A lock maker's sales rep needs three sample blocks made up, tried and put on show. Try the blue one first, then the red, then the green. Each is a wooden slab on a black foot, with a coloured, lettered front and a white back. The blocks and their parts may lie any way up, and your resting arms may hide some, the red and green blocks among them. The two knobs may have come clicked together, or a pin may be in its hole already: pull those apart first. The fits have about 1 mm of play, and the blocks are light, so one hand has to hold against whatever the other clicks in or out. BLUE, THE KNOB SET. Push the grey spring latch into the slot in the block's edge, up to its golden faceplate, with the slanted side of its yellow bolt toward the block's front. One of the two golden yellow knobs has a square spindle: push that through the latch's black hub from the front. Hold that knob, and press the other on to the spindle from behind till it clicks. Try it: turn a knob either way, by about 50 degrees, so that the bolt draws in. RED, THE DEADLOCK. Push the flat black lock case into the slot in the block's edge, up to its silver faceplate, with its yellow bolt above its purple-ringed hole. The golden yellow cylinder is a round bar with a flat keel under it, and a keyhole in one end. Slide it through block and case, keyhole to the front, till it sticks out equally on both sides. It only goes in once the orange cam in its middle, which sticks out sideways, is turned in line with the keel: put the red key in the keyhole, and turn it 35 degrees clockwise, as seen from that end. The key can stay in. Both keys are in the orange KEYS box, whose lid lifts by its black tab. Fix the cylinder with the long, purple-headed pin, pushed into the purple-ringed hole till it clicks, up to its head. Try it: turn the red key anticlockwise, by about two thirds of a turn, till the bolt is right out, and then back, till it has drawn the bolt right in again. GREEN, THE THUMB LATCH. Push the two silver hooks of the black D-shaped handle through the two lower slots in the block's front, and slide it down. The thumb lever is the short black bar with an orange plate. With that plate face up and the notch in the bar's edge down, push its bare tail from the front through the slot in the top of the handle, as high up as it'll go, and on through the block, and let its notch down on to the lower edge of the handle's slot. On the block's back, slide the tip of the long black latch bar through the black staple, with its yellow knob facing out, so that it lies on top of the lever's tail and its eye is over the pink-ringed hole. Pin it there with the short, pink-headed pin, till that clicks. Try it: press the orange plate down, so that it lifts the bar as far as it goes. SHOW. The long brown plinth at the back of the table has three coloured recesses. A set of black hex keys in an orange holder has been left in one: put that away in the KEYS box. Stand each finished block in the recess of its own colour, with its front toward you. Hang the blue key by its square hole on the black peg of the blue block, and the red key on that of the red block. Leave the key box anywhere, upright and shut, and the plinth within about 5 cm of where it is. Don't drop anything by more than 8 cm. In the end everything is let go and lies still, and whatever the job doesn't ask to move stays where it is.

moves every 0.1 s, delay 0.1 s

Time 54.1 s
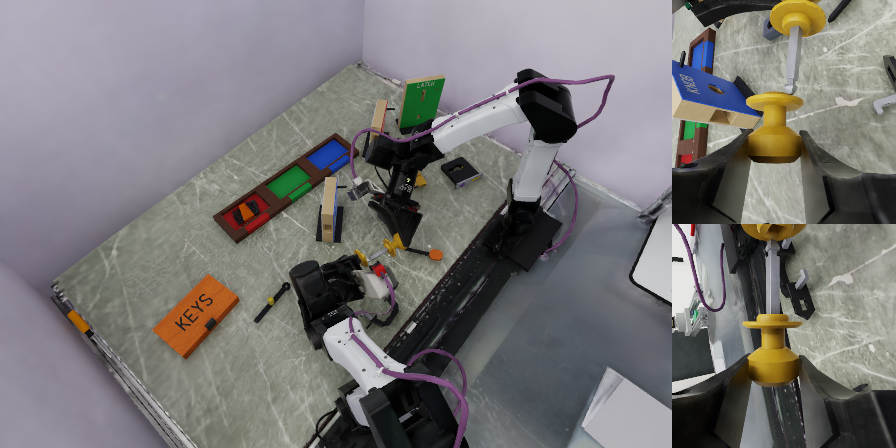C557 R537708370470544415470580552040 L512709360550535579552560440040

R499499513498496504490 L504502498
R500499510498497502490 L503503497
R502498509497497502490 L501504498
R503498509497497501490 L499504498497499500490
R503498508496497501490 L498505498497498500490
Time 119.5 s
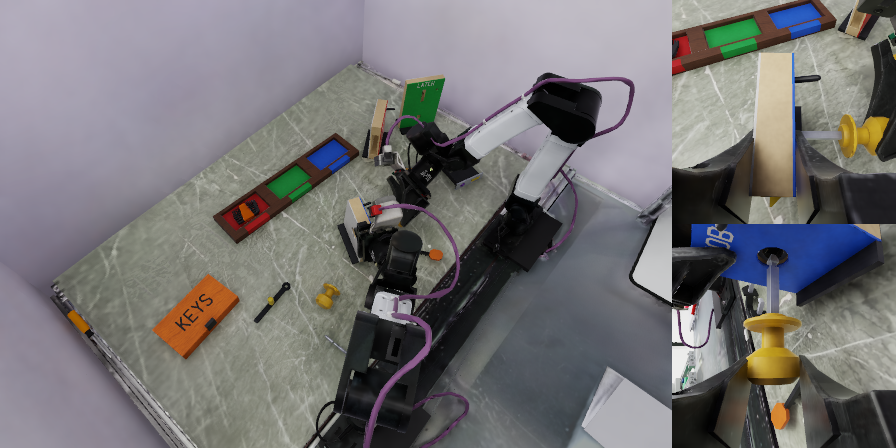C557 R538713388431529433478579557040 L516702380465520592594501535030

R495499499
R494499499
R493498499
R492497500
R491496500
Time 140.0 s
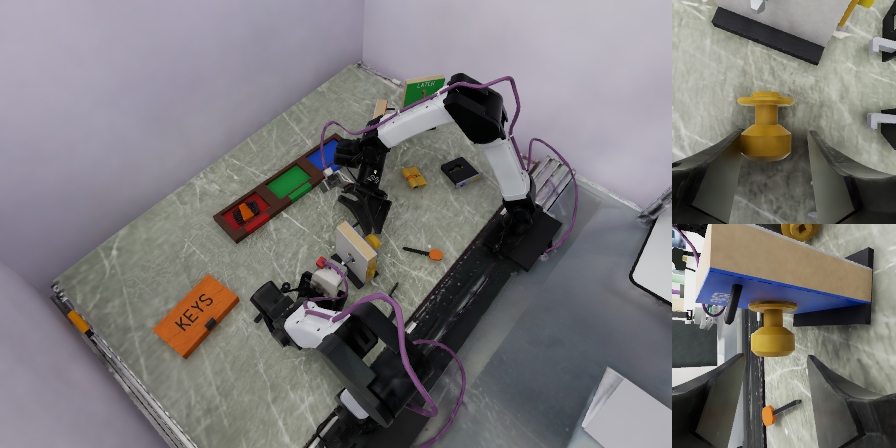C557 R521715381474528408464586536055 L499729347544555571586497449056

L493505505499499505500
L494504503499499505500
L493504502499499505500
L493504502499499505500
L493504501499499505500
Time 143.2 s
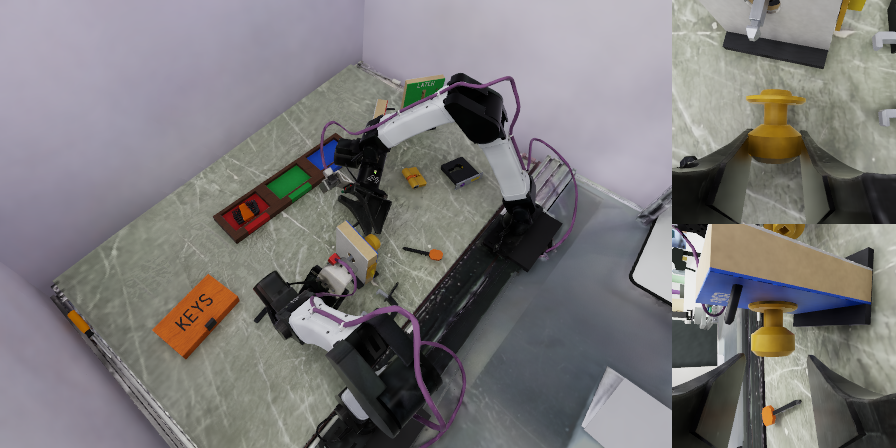C557 R521715381474528408464586536055 L498725350543558570577516439040

L486482518513512521490
L485481519514511521490
L485480520514511521490
L486481519513510519490
L486481518512508518490
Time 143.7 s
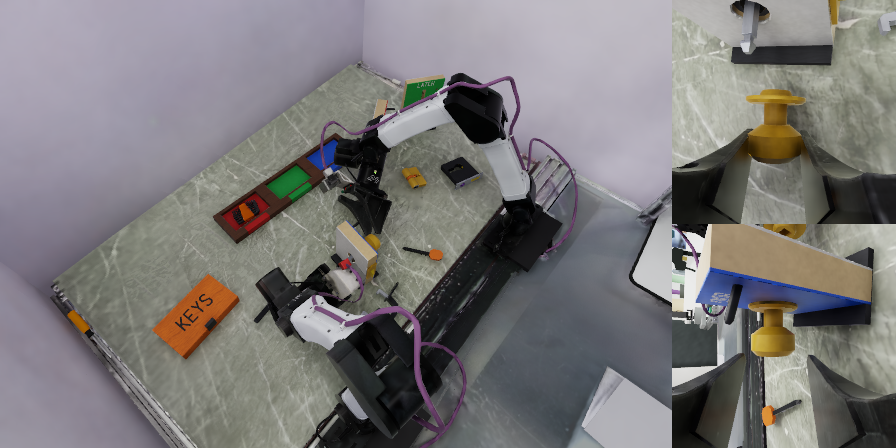C557 R521715381474528408464586536055 L498724352543557570565533432040

L487482516510506515490
L487482514508504512490
L488483512507502510490
L488483512506502509490
L489484511506501508490
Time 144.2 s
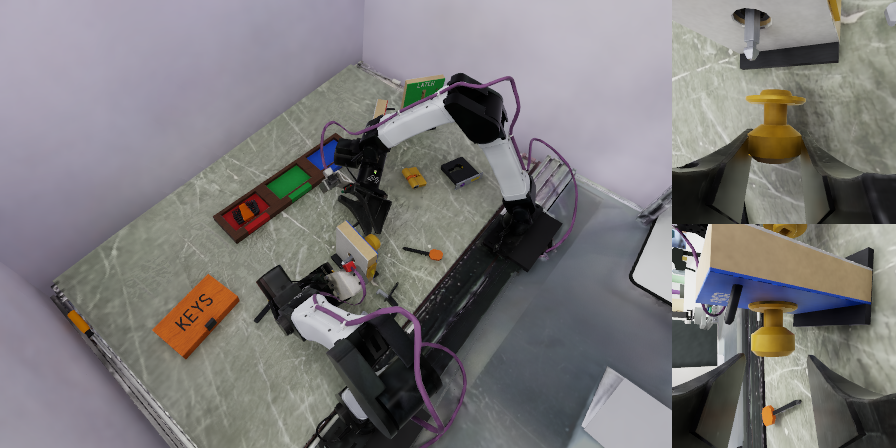C557 R521715381474528408464586536055 L497724354543557570559541430040

L489484511506501508490
L491486509505501507490
L494491506503501504490
L498497503
hold
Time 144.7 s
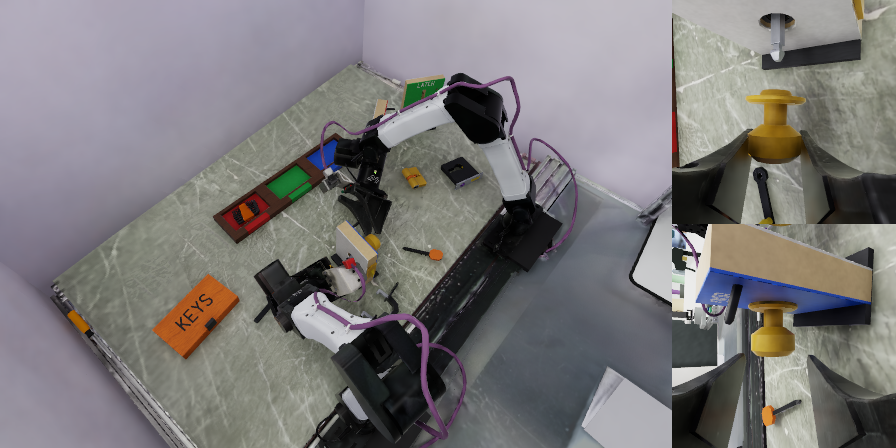C557 R521715381474528408464586536055 L494719357540556572555548432040

L501502499
L501502499
L501502499
L501502499
L501502499
L501502499
L501502499
L501502499
L501502499
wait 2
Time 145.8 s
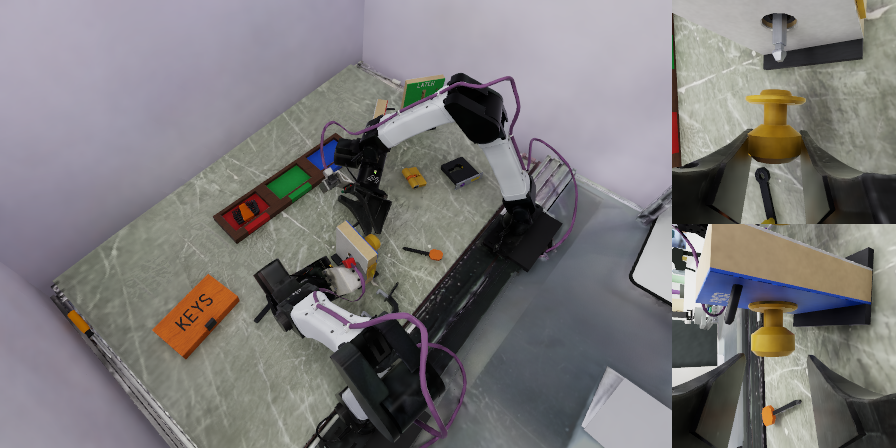C557 R521715381474528408464586536055 L494720357540557572555548432040

hold
R500501497
R500502494499500499500
R501504490
R502506486
R503506484
R502506485499499499500
R500505488
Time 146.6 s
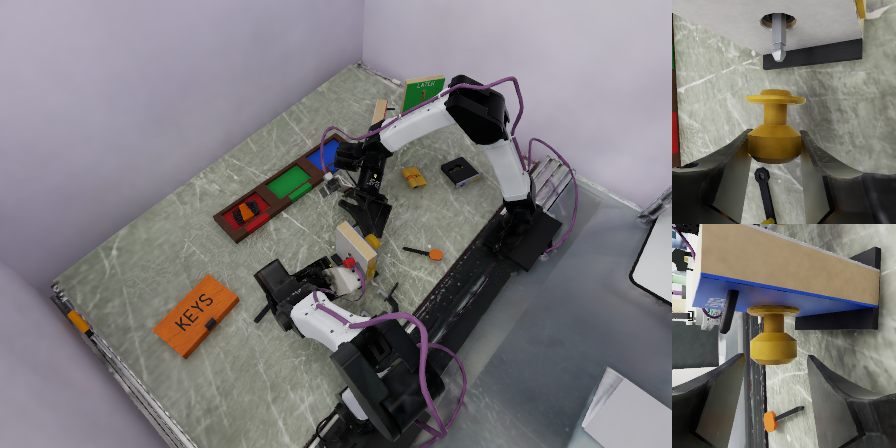C557 R522716378475528407465586536055 L494720357540557572555548432040

R501506489
R502506489
R503505490
R502503492
R502503493499500499500
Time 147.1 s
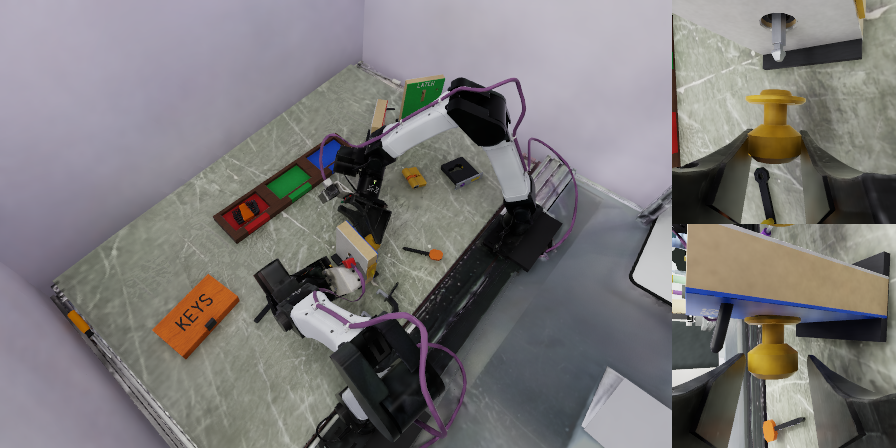C557 R521717375475528407465587536055 L494720357540557572555548432040

R502503495
R503503495
R503503495
R504504496
R503503496
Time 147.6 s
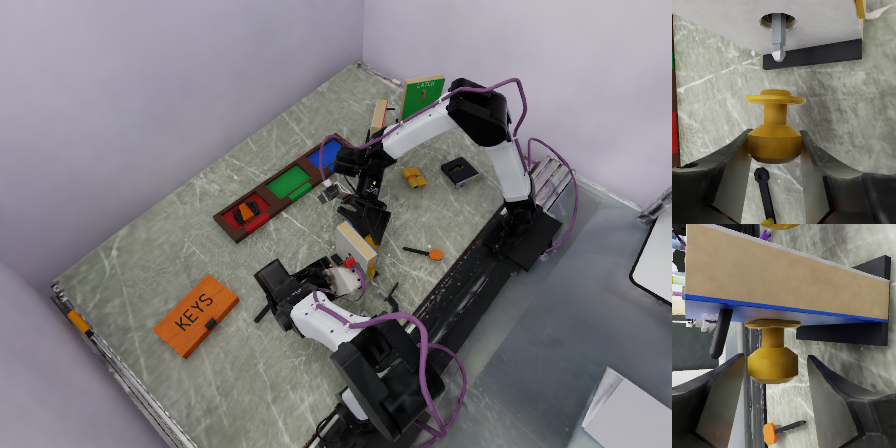C557 R521718375475528407465587536055 L494720357540557572555548432040

R502501498
hold
hold
hold
R500499500499500500495
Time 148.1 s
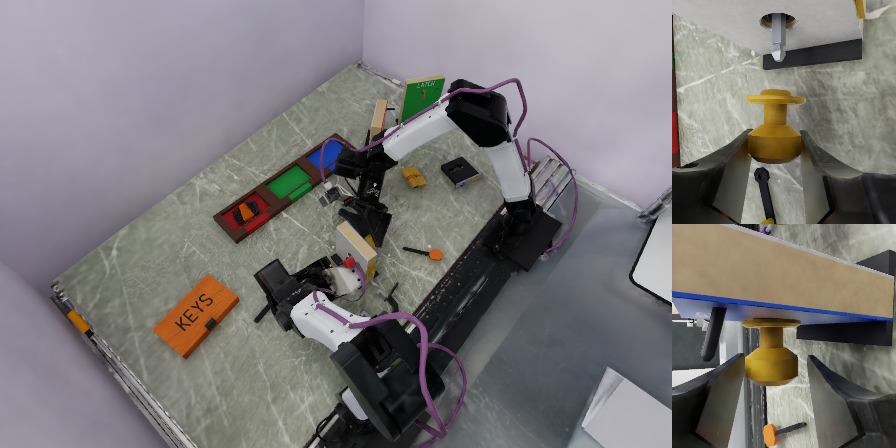C557 R522718374475528407466587535055 L494720357540557572555548432040

R500499500499500500495
R500499500499500500494
R500499500499500500494
R500499500499500500494
R500499500499500500494
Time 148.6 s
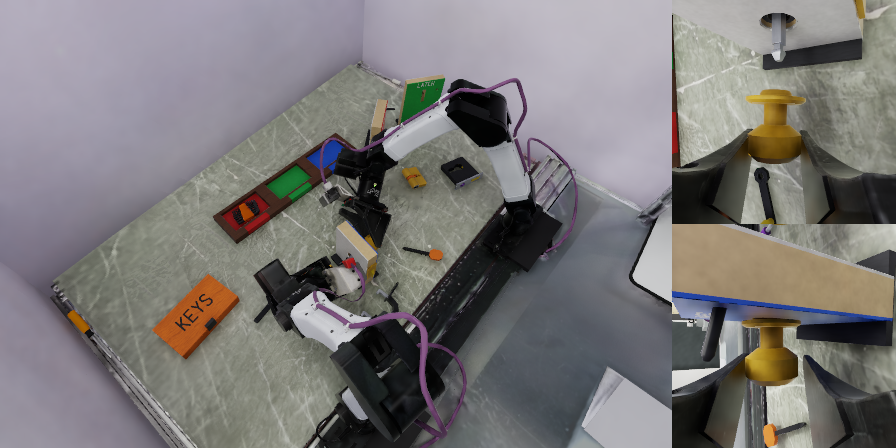C557 R522718374475528407466587535046 L494720357540557572555548432040

R500499500499500500494
R500499500499500500494
R500500500500500500494
R500500500500500500494
R500500500500500500495
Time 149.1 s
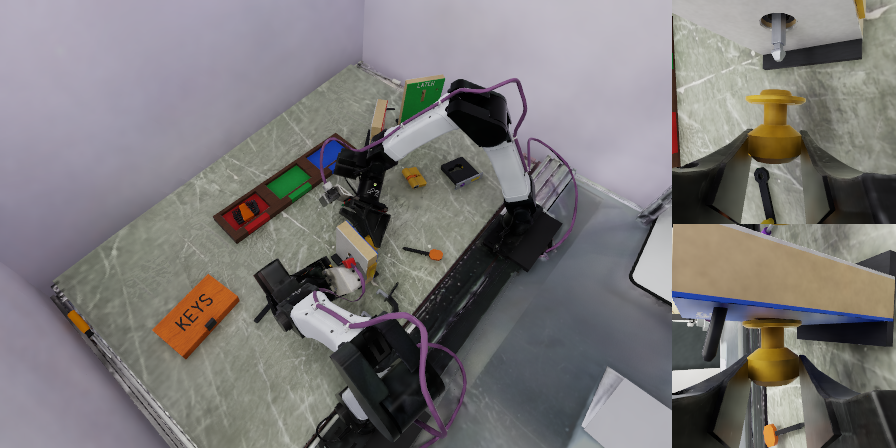C557 R522718374475528407466587535040 L494720357540557572555548432040

R500500500500500500495
R500500500500500500507
hold
hold
hold
